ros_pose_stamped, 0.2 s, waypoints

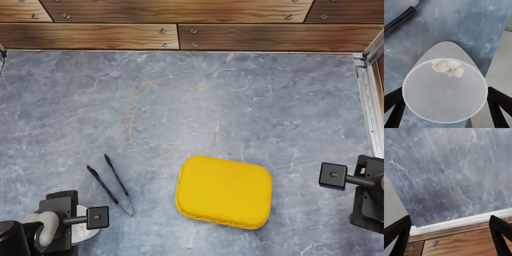R 328 -339 171, 0 0 -100, 96 -27 0, 87. L 253 270 92, 0 0 -100, -99 -17 0, 88. Camera 254 -24 777, 33 4 -94, 4 -100 -3
right_pose: {position: {x: 0.3281, y: -0.3394, z: 0.1709}, orientation: {x: -0.796, y: -0.606, z: -0.001, w: 0.003}}
right_gripper: {position: 0.0873}
left_pose: {position: {x: 0.2531, y: 0.2701, z: 0.0916}, orientation: {x: 0.765, y: -0.644, z: -0.001, w: 0.001}}
left_gripper: {position: 0.0882}

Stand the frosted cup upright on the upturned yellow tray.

right_pose: {position: {x: 0.3283, y: -0.3394, z: 0.1709}, orientation: {x: -0.795, y: -0.606, z: -0.001, w: 0.003}}
right_gripper: {position: 0.0876}
left_pose: {position: {x: 0.2555, y: 0.2645, z: 0.0907}, orientation: {x: 0.765, y: -0.644, z: -0.001, w: 0.000}}
left_gripper: {position: 0.0894}
